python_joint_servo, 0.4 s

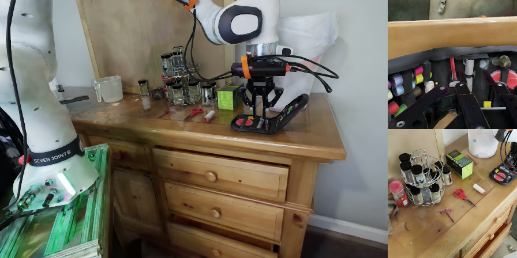R joints -2 22 -4 -115 0 138 -50, 601 -60 58, 0 -1 -100, -71 71 -1, 24. Camera 219 -593 335, 25 86 -44, 94 -33 -10
arm.servo_j([-0.034, 0.375, -0.065, -2.015, 0.006, 2.405, -0.875])
arm.gripper.move(0.024)

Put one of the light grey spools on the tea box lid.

arm.servo_j([-0.036, 0.400, -0.064, -2.020, 0.013, 2.434, -0.873])
